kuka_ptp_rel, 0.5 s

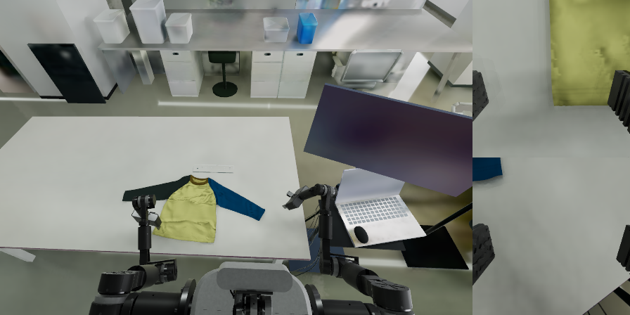R joints -65 88 95 -88 21 98 -51, 616 -244 114, 25 34 -91, 78 -62 -2, 80. L joints -106 -90 81 -97 3 113 22, 467 562 42, 0 0 -100, -20 -98 0, 80. Camera -71 23 1336, 64 4 -77, 4 -100 -1

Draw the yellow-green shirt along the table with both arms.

R: PTP_REL {A1 -3.87, A2 15.98, A3 4.95, A4 10.64, A5 -8.89, A6 -18.21, A7 -14.17}
